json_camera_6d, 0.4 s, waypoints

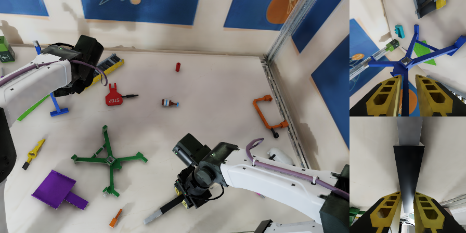R 24 238 671, -34 62 71, 54 75 -39, 18. L -379 -114 681, -79 -8 61, 9 97 24, 24. Camera 699, 12 -53 -84
{"right": {"position": [0.024, 0.238, 0.671], "rotation": [0.772, -0.247, 0.586, 0.536, 0.747, -0.392], "gripper": 0.018}, "left": {"position": [-0.379, -0.114, 0.681], "rotation": [0.605, -0.244, 0.758, 0.090, 0.967, 0.239], "gripper": 0.024}}

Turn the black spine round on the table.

{"right": {"position": [0.048, 0.221, 0.619], "rotation": [0.736, -0.327, 0.593, 0.626, 0.662, -0.412], "gripper": 0.004}, "left": {"position": [-0.339, -0.089, 0.655], "rotation": [0.578, -0.310, 0.755, 0.214, 0.950, 0.226], "gripper": 0.024}}
